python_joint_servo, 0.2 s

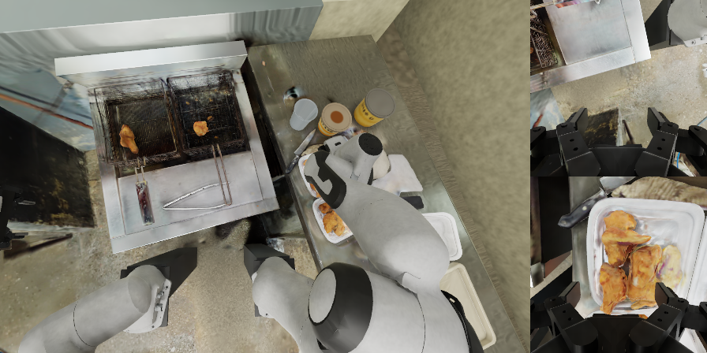R joints -23 -4 -4 -150 -3 147 -88, 389 -444 135, 0 -3 -100, 33 -94 3, 85. L joints 26 -49 10 -154 8 106 78, 236 428 326, 0 0 -100, -100 4 0, 66. Camera 186 -65 965, 22 -16 -96, -5 -99 15
right.servo_j([-0.396, -0.072, -0.061, -2.613, -0.060, 2.559, -1.536])
right.gripper.move(0.085)
left.servo_j([0.455, -0.855, 0.171, -2.695, 0.131, 1.842, 1.353])
left.gripper.move(0.066)

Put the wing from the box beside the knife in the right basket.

right.servo_j([-0.398, -0.023, -0.046, -2.553, -0.034, 2.532, -1.730])
